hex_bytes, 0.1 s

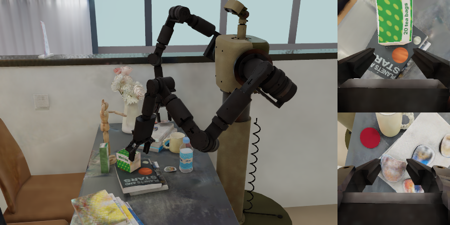R -24 679 1736, 12 93 -34, -94 0 -35, 53. L -131 666 1274, -20 97 16, 63 0 78, 76. Camera 791, 0 34 94, 100 0 0

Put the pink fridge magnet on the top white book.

800800800800800800616800800800800800800018
